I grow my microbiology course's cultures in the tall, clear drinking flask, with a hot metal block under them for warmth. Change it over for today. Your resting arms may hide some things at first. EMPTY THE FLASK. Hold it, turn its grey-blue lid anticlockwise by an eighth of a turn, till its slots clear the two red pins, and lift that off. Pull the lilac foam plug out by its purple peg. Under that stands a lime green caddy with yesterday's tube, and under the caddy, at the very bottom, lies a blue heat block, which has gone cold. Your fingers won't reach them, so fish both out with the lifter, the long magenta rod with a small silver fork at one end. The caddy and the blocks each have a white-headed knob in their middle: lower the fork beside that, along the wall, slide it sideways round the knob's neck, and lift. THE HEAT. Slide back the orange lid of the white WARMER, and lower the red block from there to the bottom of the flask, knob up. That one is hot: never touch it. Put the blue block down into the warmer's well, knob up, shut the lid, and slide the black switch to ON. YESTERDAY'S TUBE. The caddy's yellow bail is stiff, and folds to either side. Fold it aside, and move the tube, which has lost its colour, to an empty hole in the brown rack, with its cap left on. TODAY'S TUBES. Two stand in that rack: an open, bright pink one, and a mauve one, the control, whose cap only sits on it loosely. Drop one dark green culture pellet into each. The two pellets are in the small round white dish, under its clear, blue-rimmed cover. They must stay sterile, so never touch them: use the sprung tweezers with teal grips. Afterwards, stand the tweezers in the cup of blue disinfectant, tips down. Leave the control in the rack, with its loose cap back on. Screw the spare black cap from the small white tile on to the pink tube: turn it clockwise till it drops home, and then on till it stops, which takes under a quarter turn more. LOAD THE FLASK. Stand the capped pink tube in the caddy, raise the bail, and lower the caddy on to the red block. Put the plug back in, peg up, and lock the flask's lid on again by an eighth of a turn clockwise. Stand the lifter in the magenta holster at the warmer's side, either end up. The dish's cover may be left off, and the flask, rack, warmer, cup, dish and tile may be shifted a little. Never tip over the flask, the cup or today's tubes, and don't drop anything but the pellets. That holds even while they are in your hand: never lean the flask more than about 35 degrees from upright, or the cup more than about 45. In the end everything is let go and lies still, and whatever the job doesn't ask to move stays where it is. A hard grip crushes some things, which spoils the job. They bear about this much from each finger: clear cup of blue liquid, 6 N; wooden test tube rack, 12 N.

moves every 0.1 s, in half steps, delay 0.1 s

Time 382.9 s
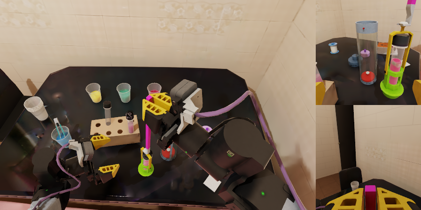C550 R497572321428481567568500573010 L467649328591502541541500409093

R498432502493498493492
R498424504493498493492
R501420508493500493492
R506428520493504493492
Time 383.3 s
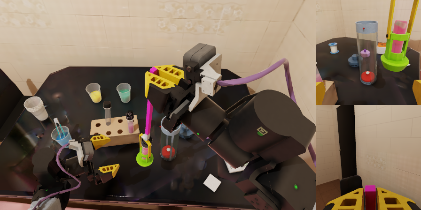C550 R500551319429476566568500573010 L467649328591502541541500409093

R507440530491508491492
R514462551489514489492
R520474567487520489492
R525494580487524489492
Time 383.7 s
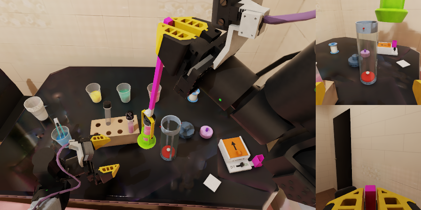C550 R507533322435470570574499568010 L467649328591502541541500409093

R524504586487524491492
R512520573485518491492
R512526573487518493492
R512528571490518495492
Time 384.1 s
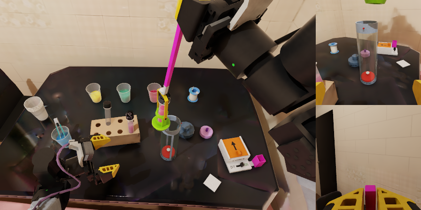C550 R513528331445470578582499558010 L467649328591502541541500409093

R516526569492518497492
R508530566492514497492
R501532558492510497492
R499532554492508497492
